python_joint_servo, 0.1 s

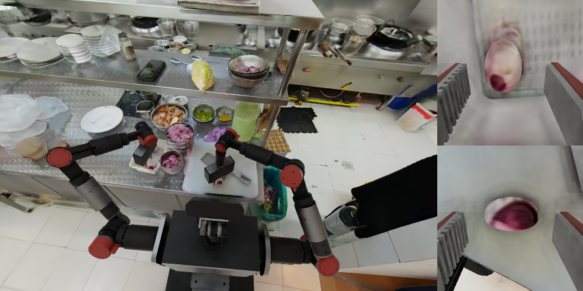R joints 39 115 -30 -52 147 82 27, 318 -2 60, 0 0 -100, 57 -82 0, 51. L joints -62 61 49 -105 -129 81 -125, 392 392 82, 5 20 -98, 98 -21 0, 45. Camera -120 -6 920, 62 2 -79, 7 -100 3
right.servo_j([0.676, 1.998, -0.524, -0.912, 2.557, 1.431, 0.473])
right.gripper.move(0.051)
left.servo_j([-1.087, 1.067, 0.850, -1.827, -2.251, 1.418, -2.182])
left.gripper.move(0.045)

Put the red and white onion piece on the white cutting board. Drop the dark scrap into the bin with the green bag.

right.servo_j([0.641, 1.996, -0.488, -0.909, 2.497, 1.440, 0.495])
right.gripper.move(0.049)
left.servo_j([-1.069, 1.059, 0.861, -1.858, -2.227, 1.384, -2.195])
left.gripper.move(0.044)
